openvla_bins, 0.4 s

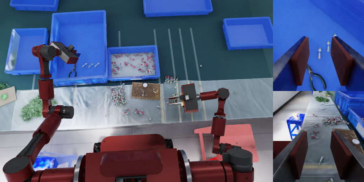R 204 60 1172, -94 16 31, -5 -94 33, 29. L -377 -236 1251, 39 -14 91, 74 63 -22, 27. Camera 1284, 1 -34 -94

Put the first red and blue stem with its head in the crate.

done
